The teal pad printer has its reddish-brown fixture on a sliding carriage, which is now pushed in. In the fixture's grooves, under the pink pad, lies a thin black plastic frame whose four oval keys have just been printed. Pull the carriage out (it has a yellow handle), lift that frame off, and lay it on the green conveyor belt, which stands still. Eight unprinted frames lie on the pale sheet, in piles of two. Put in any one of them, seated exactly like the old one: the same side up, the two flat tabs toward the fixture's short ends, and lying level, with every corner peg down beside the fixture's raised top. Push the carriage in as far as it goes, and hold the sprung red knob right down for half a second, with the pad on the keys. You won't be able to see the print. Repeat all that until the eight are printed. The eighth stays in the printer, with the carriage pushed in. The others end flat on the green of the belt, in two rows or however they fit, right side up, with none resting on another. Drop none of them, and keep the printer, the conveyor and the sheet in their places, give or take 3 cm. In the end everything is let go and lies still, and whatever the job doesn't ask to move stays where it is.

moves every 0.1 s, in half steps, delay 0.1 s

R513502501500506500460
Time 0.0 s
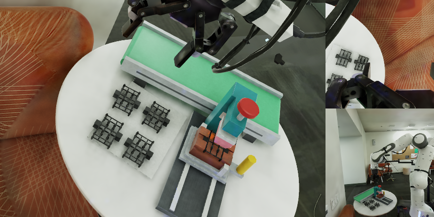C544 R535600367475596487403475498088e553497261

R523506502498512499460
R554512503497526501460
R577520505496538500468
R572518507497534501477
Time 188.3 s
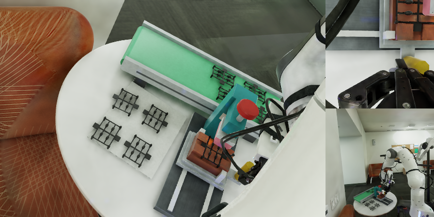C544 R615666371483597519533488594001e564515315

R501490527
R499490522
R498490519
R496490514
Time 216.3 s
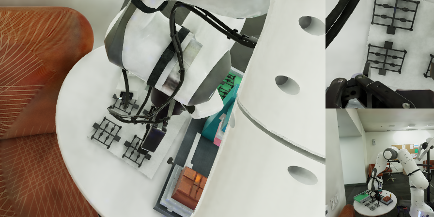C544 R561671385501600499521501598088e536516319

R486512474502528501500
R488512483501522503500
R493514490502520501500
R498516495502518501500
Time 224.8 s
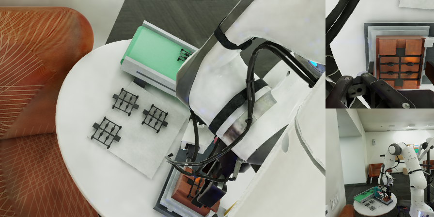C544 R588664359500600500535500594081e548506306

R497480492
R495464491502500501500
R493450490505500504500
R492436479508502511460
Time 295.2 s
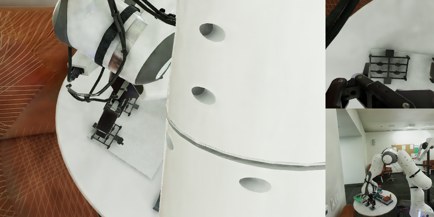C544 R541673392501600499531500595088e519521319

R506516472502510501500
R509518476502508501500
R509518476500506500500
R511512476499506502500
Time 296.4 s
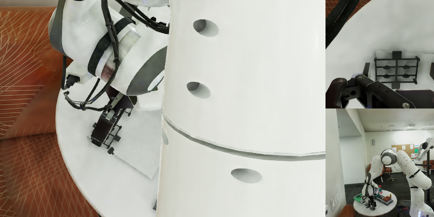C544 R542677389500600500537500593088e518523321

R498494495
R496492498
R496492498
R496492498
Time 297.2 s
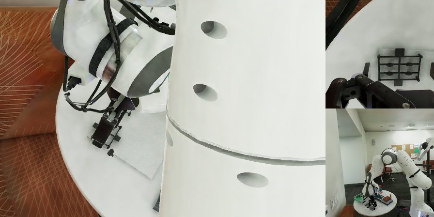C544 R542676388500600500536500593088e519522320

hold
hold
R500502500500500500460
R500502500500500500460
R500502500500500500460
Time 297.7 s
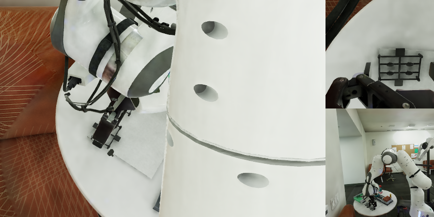C544 R542676388500600500536500593081e519522320

R500502500500500500460
R500502500500500500460
R500502500500500500460
R500502500500500500460
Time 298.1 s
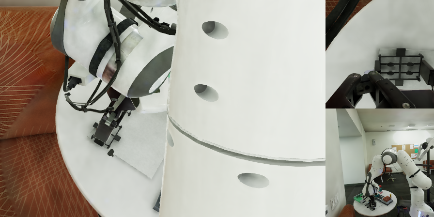C544 R542676388500600500536500593062e519522320

R500502500500500500460
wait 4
R500494500
R501484498
R506466496
R511450492
R537428473
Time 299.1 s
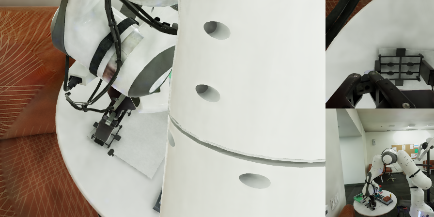C544 R542675388499600500536500593062e520521319

R560412453
R569414437
R568422430
R560430429496498505490
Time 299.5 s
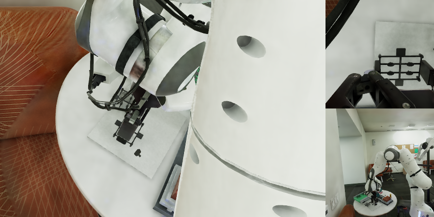C544 R553666385502600502536498593062e524515314

R534450445496498505490
R534456447496498505490
R539458445496498503490
R554456441495496502490
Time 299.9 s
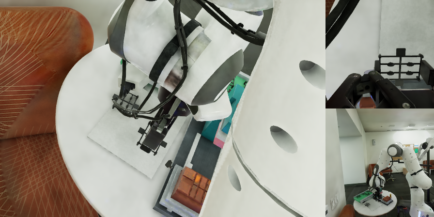C544 R562660378501600502537498593062e531508307

R537464453
R540470452
R545476451
R558480443
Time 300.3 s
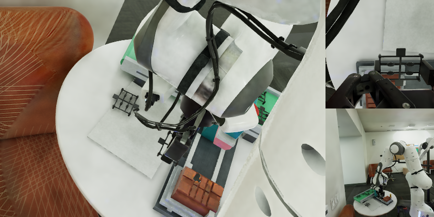C544 R571656371502600501536499593062e536505302

R543484456
R546492458
R545500461
R551504462
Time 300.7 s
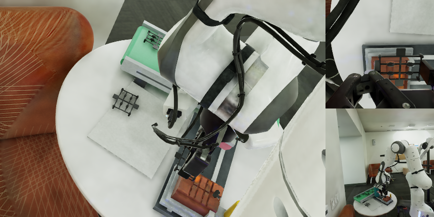C544 R578655364501600500536500593062e541503299

R548504469
R534510479
R523516489
R514518493
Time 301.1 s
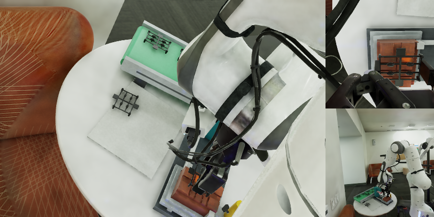C544 R585657359500600499535501594062e544503299

R515520496
R518520495
R517516497
R515516501
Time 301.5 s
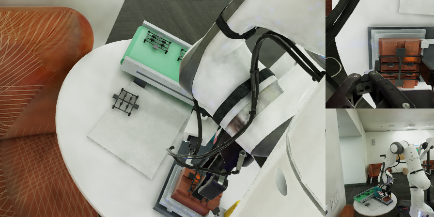C544 R586659358498600500535500594062e544504301

R512518503
R511520505
R511516505
R512510508
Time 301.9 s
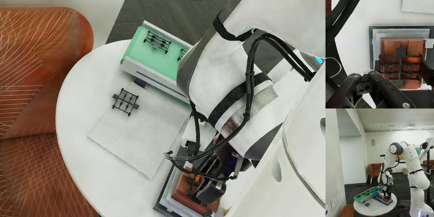C544 R586661357498600500535500594062e544505303

R513506510
R513502510
R513502510
R513502510
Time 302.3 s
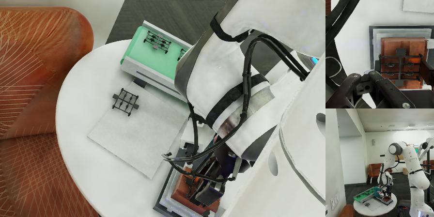C544 R586662357499600500535500594062e544506304

R512502508
R509502504
R504502502
hold
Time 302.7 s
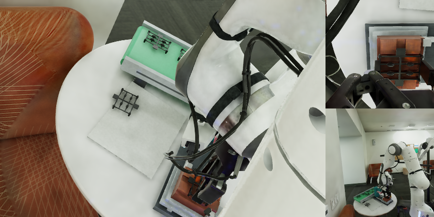C544 R588662358500600500535500594062e543506306

hold
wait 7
R497500501
R497504501
R497508501
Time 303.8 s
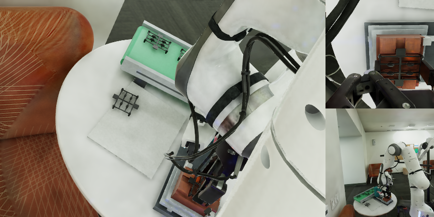C544 R588663358500600500535500594062e543506306

R497510501
R499510502
R502510501
R504510500
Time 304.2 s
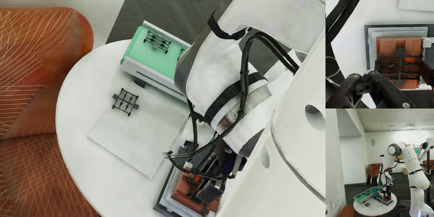C544 R587663358500600500536500593062e543507306

R504508500
R506508501
R506506501
R505504503
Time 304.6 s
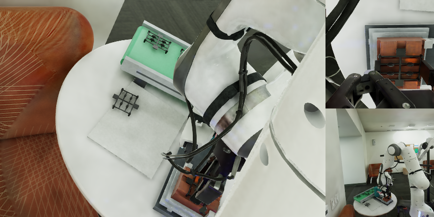C544 R587663358499600500536500593062e543507307

R504502502
hold
hold
hold
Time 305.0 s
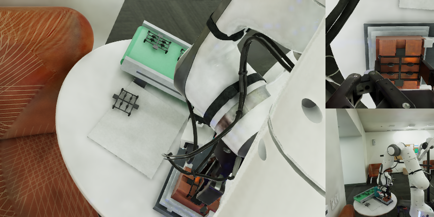C544 R588664359500600499535501594062e543507308

hold
R500498500500500500523
R500498500500500500523
R500498500500500500523
R500500500500500500516
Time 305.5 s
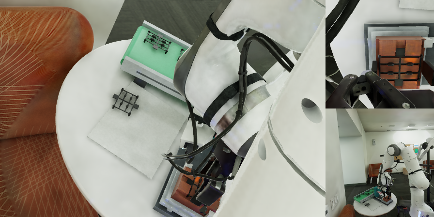C544 R588664359500600499535501594073e543507308

R499490497500500500507
R498480495
R497464492504500502500
R492450489506500505500
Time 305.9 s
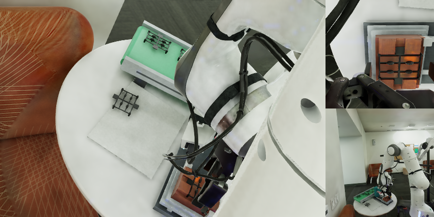C544 R589663359501600499535500594085e543507307

R490438478510500511460
R490430464512502517460
R501444445516502523460
R507462428518502528460
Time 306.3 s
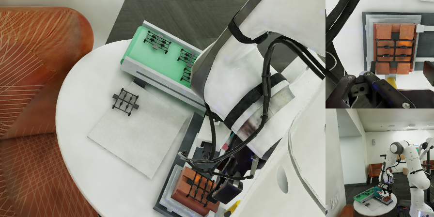C544 R593656357501600503534497594068e547503299

R513478420520500529460
R521488417520498529460
R521502428519498526460
R519514440518498524464
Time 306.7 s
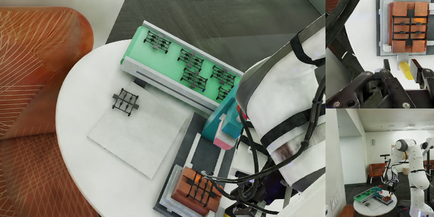C544 R600654346491599511535493593032e555500289

R511536468512496517474
R507554486504496511482
R509564504498496504491
R510572511493496501500
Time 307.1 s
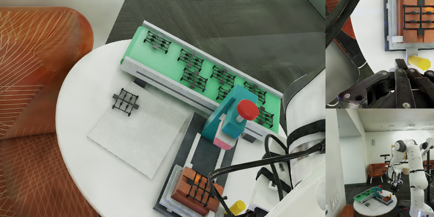C544 R602657340483596521537486592001e556501292

R512558521493496501500
R516542527492496503500
R517524534
R517512539
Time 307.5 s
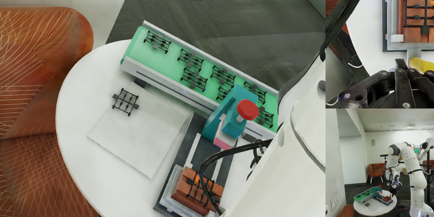C544 R604664343484597518534489593001e553507306

R520506551
R523504564
R528504582
R533504595
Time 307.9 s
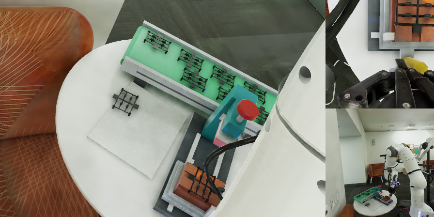C544 R607665350483597518533488594001e552510311

R528506582
R527506574
R522506566
R521506559
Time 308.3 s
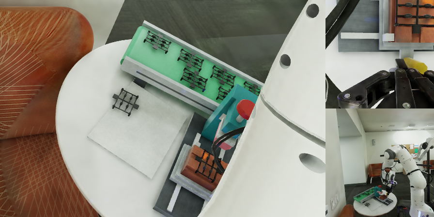C544 R611665362483597519534488593001e552514317

R518506551
R513506535
R509504528
R508504526
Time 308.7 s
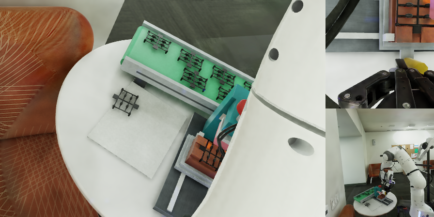C544 R613665369483597519534488593001e552517321

R508502526
R508502526
R506502520
R504498520
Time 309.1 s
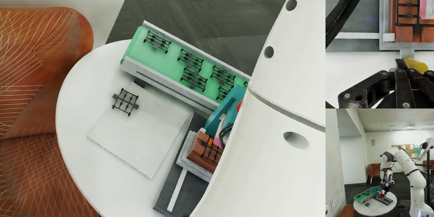C544 R615665372483597519534488593001e552519322

R503494521
R502494519
R501494516
R499494511
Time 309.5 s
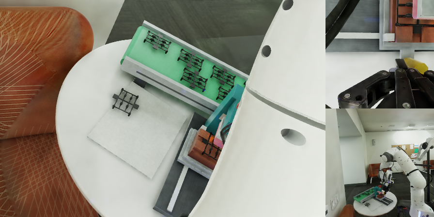C544 R615665374483597518534488593001e552519323

R498496508
R498496508
R499496506
R498498504
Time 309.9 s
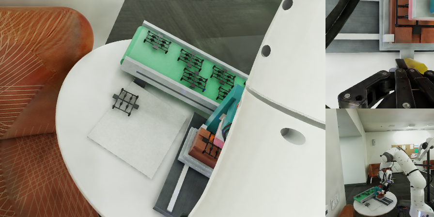C544 R615664374483597517534490593001e552519323

R498498504
hold
hold
hold
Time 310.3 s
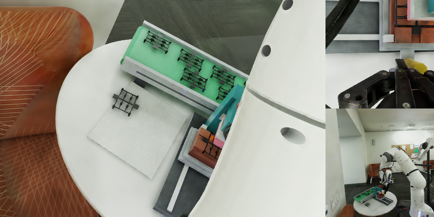C544 R615664374482597517535491593001e552519323

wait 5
R497496492
R493494481
R488484468
R484474455
R484442455
R485412457
R481378465
R474356470
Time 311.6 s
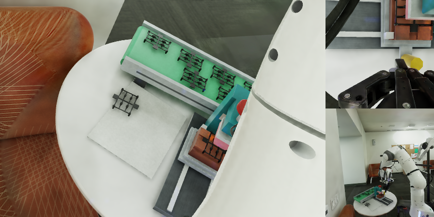C544 R616657373483597516534491594001e552515317

R466348473505502504500
R460348472505502509500
R448368478506502511500
R441386485505502513500
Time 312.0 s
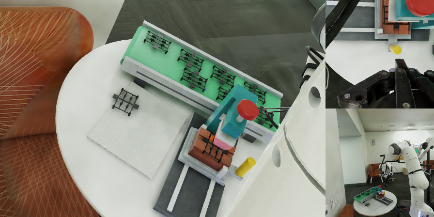C544 R619633374488598515534490594001e552504299

R421422507507502514500
R408450526505500513500
R417480521503498512500
R416504529498498508500
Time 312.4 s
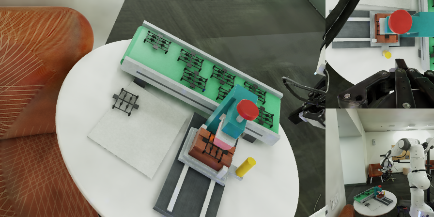C544 R613618378486597519536487593001e558499282

R416516538497498507500
R429520533496498505500
R437530535496498505500
R447540533
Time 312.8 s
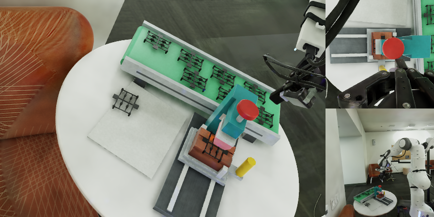C544 R603616384484597519535488593001e557499282

R464554521
R476566509
R489568499
R497566492
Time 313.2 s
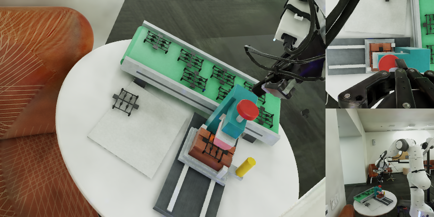C544 R597620389482597518536489593001e553500289

R502564492
R504560491
R507548490
R507544490
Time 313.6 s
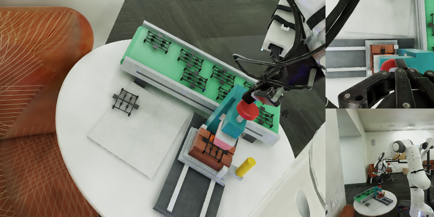C544 R596627389482597517536490593001e549502295

R505542489
R505542489
R504540486
R504542486
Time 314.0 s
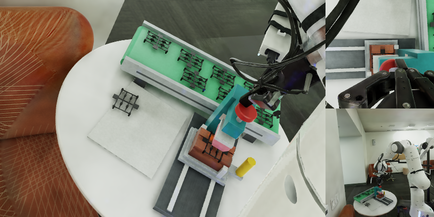C544 R597629390481597517536490593001e548503298

R503544484
R503540484
R503542484
R504542482
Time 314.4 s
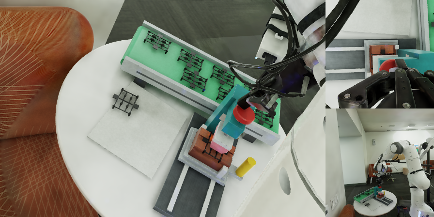C544 R597631390481597518536490593001e548503300

R504540482
R504536482
R504534482
R504532482
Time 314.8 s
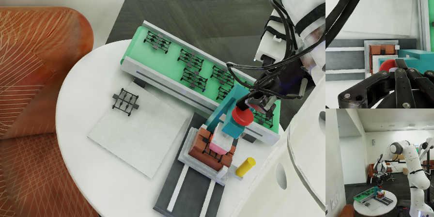C544 R597632390481597518536490593001e547504301

R504532482
R504532482
R504530482
R504526482
R502520481
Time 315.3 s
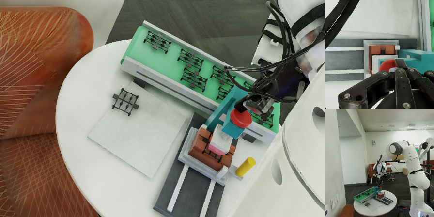C544 R597634390481597518535489593001e547504301

R502520481
R502520481
R502520481
R502520481
R502520481
R502520481
R502520481
R502520481
R502520481
R502520481
R502520481
R502520481
R502520481
R502520481
R502520481
R502520481
R502520481
R502520481
R502520481
R502520481
R502508481
R502496481
R502462481
R502430481
R509412485
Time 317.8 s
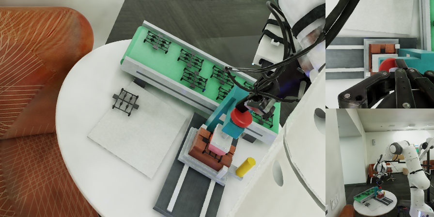C544 R597632389483597517534489594001e547504300

R510408487
R534428489501504507500
R555448491500504509500
R553464492498502508500
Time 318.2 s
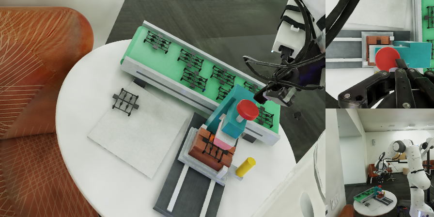C544 R602623389485597518534488593001e551501294

R563480497497500507500
R574492502497498505500
R573498505
R565522508
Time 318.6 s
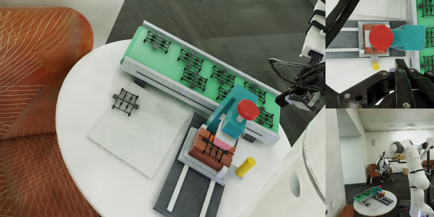C544 R613621388484597519536488593001e551503298

R552544511
R532566511
R515580509
R507586510
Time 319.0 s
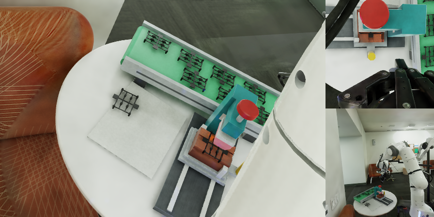C544 R621630388483597518535489593001e552508308

R503554512
R507552514
R505552518
R505562518
